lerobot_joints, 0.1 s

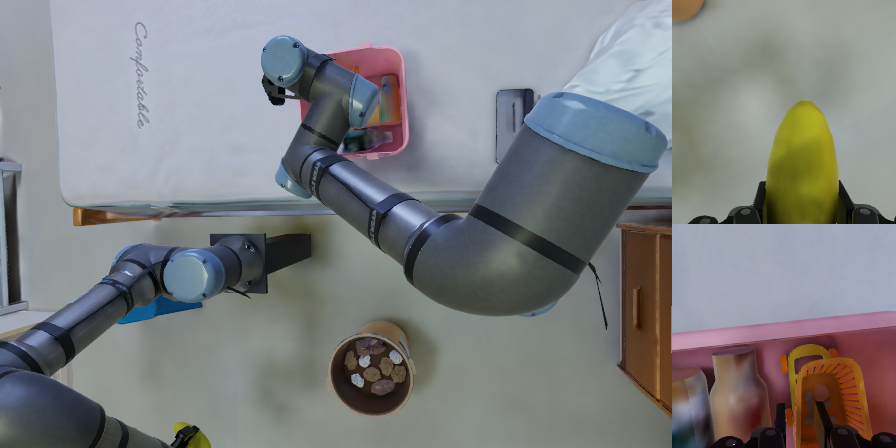R joints -31 -106 -111 -51 86 -29, 408 47 599, 8 0 -100, 100 -4 8, 23. L joints -273 -109 -119 -42 90 -64, -496 497 527, 0 0 -100, -87 49 1, 47. Camera 151 -197 1535, -4 25 -97, -2 -97 -25
{"right_j1.pos": -31.2, "right_j2.pos": -105.8, "right_j3.pos": -110.9, "right_j4.pos": -51.0, "right_j5.pos": 86.0, "right_j6.pos": -29.2, "right_grip.pos": 26, "left_j1.pos": -273.1, "left_j2.pos": -109.5, "left_j3.pos": -118.9, "left_j4.pos": -41.5, "left_j5.pos": 89.9, "left_j6.pos": -63.7, "left_grip.pos": 53}

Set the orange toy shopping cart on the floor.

{"right_j1.pos": -31.3, "right_j2.pos": -106.2, "right_j3.pos": -111.3, "right_j4.pos": -50.2, "right_j5.pos": 86.0, "right_j6.pos": -29.2, "right_grip.pos": 26, "left_j1.pos": -273.1, "left_j2.pos": -109.5, "left_j3.pos": -118.9, "left_j4.pos": -41.5, "left_j5.pos": 89.9, "left_j6.pos": -63.7, "left_grip.pos": 7}
